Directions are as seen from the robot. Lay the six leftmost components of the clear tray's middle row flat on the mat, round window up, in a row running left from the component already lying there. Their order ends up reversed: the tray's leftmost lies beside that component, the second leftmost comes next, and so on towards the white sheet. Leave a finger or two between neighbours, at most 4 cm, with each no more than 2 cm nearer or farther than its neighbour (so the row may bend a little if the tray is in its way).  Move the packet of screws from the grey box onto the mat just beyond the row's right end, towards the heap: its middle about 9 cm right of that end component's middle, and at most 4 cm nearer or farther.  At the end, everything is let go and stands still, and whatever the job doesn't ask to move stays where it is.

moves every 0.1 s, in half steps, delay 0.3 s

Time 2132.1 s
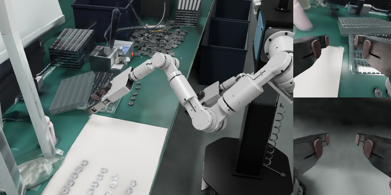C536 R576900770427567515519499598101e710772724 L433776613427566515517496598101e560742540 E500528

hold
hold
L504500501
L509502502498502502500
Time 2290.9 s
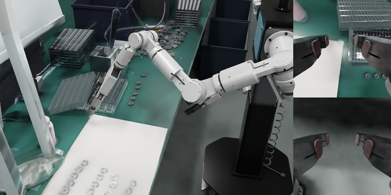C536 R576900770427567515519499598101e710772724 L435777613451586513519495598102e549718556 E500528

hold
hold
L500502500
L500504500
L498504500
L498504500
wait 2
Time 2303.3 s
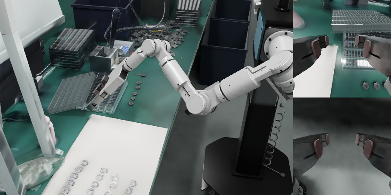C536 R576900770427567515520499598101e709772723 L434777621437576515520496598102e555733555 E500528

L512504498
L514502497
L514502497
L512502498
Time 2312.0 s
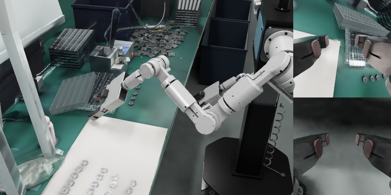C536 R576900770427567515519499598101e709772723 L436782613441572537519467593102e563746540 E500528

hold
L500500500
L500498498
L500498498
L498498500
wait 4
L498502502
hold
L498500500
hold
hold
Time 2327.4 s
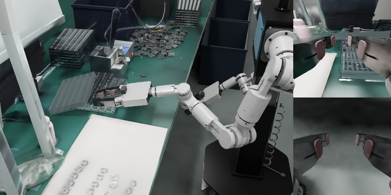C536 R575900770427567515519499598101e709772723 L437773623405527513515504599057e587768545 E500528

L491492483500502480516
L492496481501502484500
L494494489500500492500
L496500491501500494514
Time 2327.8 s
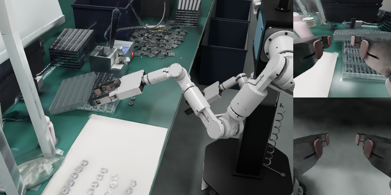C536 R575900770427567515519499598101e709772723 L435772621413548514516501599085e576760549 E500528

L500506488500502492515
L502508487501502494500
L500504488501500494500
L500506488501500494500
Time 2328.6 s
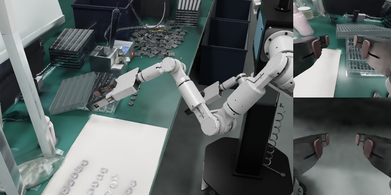C536 R575900770427567515519499598101e709772723 L435774616419556516518498598099e571755548 E500528

L499502494501500496500
L501506494
L499502494
L499502496500500498500
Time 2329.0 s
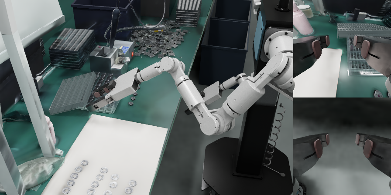C536 R575900770427567515519499598101e709772723 L435774615421559516518497598098e570754547 E500528

L502504498500500498505
L502504498500502498507
L500504498
L499504496
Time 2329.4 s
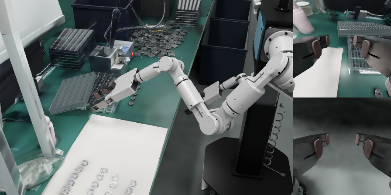C536 R575900770427567515519499598101e709772723 L435774614421560516518497598101e569753546 E500528

L499506496
L499506496500500498500
L499506496
L500504498
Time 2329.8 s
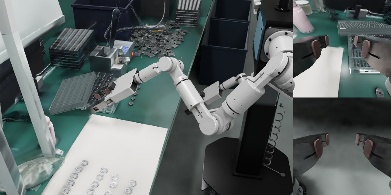C536 R575900770427567515519499598101e709772723 L435775613422560516518497598102e569753546 E500528

L502504498500500498500
hold
hold
hold
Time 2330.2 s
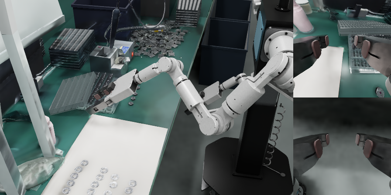C536 R575900770427567515519499598101e709772723 L435776613423561517519497598102e569753545 E500528

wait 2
L496502501
L494504501
L496504501
L496502499
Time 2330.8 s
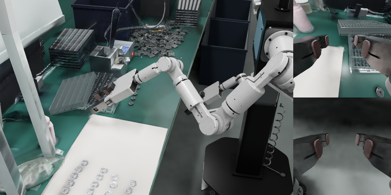C536 R575900770427567515519499598101e709772723 L435776612423562516518497598102e569753545 E500528

L494502501
L496502501
L498504500
L496504501
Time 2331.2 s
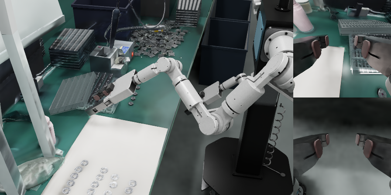C536 R575900770427567515519499598101e709772723 L433777612423562516518497598102e568753546 E500528

L496504501
L496504501
L498506500
L498506500
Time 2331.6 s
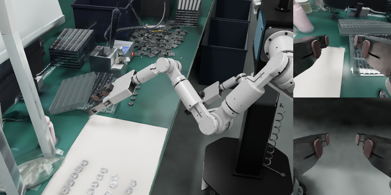C536 R575900770427567515519499598101e709772723 L433777612423562516518497598102e568752546 E500528

L498506500
hold
hold
hold
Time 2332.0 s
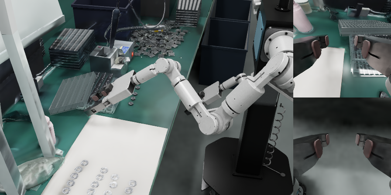C536 R575900770427567515519499598101e709772723 L432777612423561516518497598102e568752546 E500528

hold
hold
L502502500
hold
L500504500
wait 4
L500500500
L500494500
L500492502501500496500
L501490504499500492500
L503490504
L503492506500500498500
L503496504
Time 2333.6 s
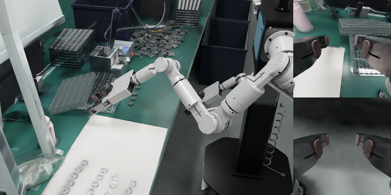C536 R575900770427567515519499598101e709772723 L433777612425564516518497598102e567751546 E500528

L505498503499502496500
L505498503
L502496502
L504498501500500498500
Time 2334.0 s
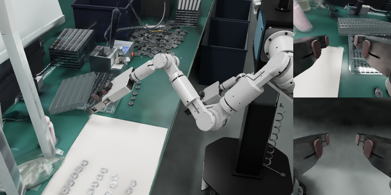C536 R575900770427567515519499598101e709772723 L433776613426566516519497598102e565749548 E500528

hold
hold
hold
hold
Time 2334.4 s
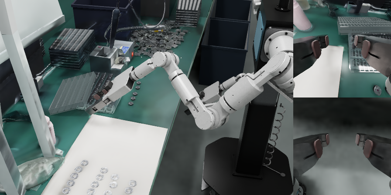C536 R575900770427567515519499598101e709772723 L434776614427567516519497598102e564748548 E500528

hold
L502504500513500493500
L502508500524500487500
L498510492518500488500
L499506494513500491500
L499504494513500493500
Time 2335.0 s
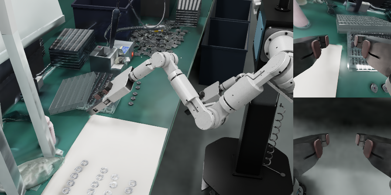C536 R575900770427567515519499598101e709772723 L435778614431569522518487598102e564747547 E500528

L499504496511500496500
L501504496507500497500
L500506498506500497500
L498506498506500497500
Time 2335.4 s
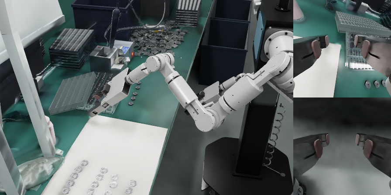C536 R575900770427567515519499598101e709772723 L435778613435570529518477596102e564747545 E500528

L500506498506502497500
L500506498506502497500
L500506498505500495500
L500506498505500495500
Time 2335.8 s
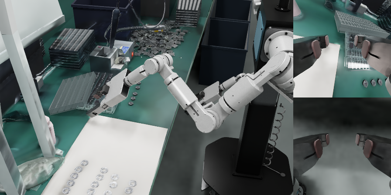C536 R575900770427567515519499598101e709772723 L435778614436569533519472594102e564747543 E500528

L500506498506500497500
L500504498
L500504500
L500506500
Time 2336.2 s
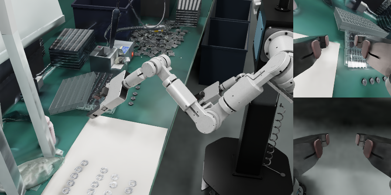C536 R575900770427567515519499598101e709772723 L435780614438570536518468593102e564747542 E500528

L500506500
hold
hold
hold
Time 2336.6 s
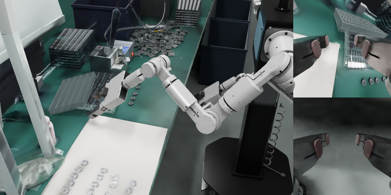C536 R575900770427567515519499598101e709772723 L434780614438570536518467593102e564747542 E500528

hold
L498502498
L497504496
L498506498
L498504498
L500504498
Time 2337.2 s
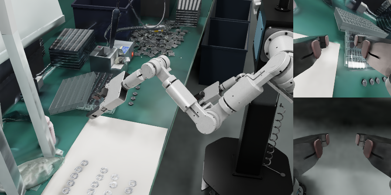C536 R575900770427567515519499598101e709772723 L434780613438570536518467593102e564747542 E500528

L500504500
L500504500
L500504500
L500504500
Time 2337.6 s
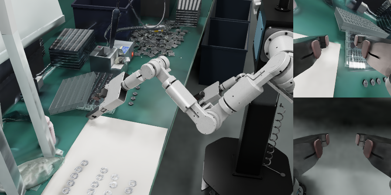C536 R575900770427567515519499598101e709772723 L434781613438570536518467593102e564747542 E500528

hold
hold
hold
hold
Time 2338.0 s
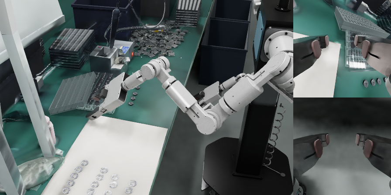C536 R575900770427567515519499598101e709772723 L434781613438570536518467593102e565748542 E500528

hold
L500504500
L498502500
L498502500
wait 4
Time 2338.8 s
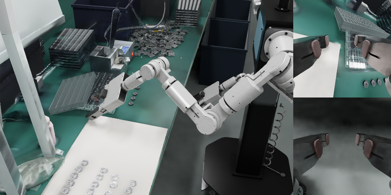C536 R575900770427567515519499598101e709772723 L433781613438570536518467593102e564748542 E500528

L496500501
L494500503
hold
L498500500
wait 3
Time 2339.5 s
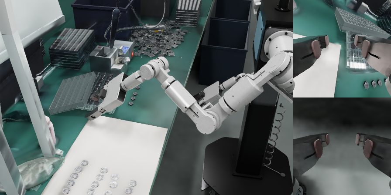C536 R575900770427567515519499598101e709772723 L432782613438570536518467593102e564747542 E500528

hold
hold
L498500500
hold
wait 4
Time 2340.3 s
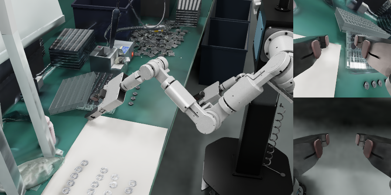C536 R575900770427567515519499598101e709772723 L432782613438570536518468593102e564747542 E500528

hold
L496502503
L497502505
L496500503
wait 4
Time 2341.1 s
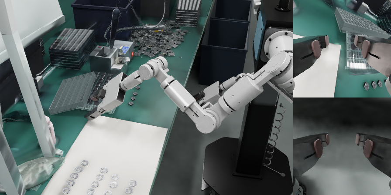C536 R575900770427567515519499598101e709772723 L432782613438570536517467593102e564746542 E500528

hold
hold
hold
L498502500
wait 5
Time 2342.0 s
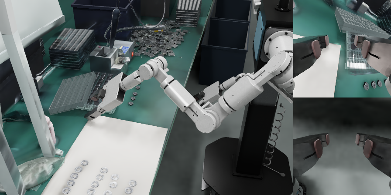C536 R575900770427567515519499598101e709772723 L432782613438570536517467593102e564746542 E500528

L500498500
L500496500
hold
L500496500
hold
L500498500
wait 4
L502496500
L504494499
L504494501
L504496501
L504498501
L504500501
L504502501
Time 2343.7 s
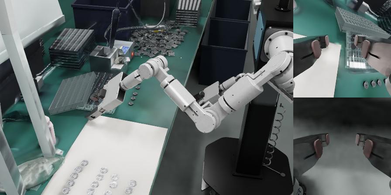C536 R575900770427567515519499598101e709772723 L433781613439571536517467593102e563746542 E500528

hold
hold
hold
hold
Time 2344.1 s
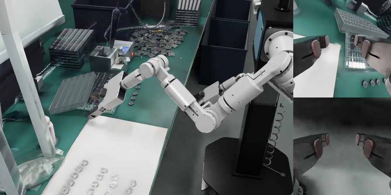C536 R575900770427567515519499598101e709772723 L433780613438570536517468593102e564746542 E500528

L504500501
L506500501
L505502503
L505502503
L504502501
L504502501
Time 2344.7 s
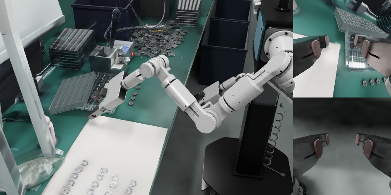C536 R575900770427567515519499598101e709772723 L434780613438570536517468593102e564747542 E500528

L504502501
L506502501
L507502503
L503502504
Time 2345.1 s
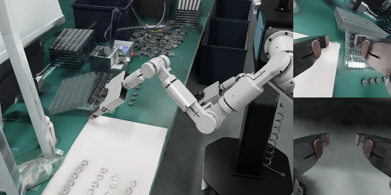C536 R575900770427567515519499598101e709772723 L435780614438570536517468593102e564747542 E500528

L498502500
L498504498
L498504498
L498504500
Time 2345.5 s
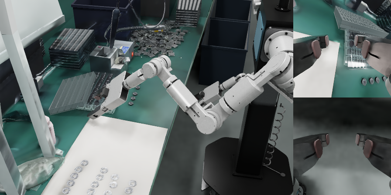C536 R575900770427567515519499598101e709772723 L435780614438570536517467593102e565748542 E500528

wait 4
L498500498
L496500499
L495502497
L496502499
hold
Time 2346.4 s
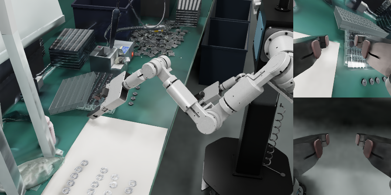C536 R575900770427567515519499598101e709772723 L435781614438570536517467593102e565748542 E500528

L500502500
L500504498
L500506500
L500504500
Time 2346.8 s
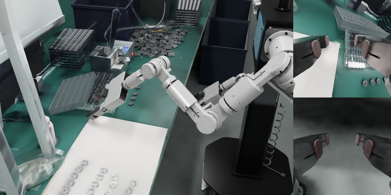C536 R575900770427567515519499598101e709772723 L434781614438570536517467593102e565748542 E500528

hold
hold
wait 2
L500502500
L498504500
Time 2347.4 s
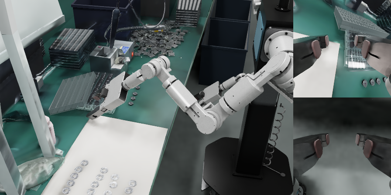C536 R575900770427567515519499598101e709772723 L434781614438570536518467593102e565748542 E500528

hold
L500502500
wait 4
L500504500
L500504502
L498504502
hold
hold
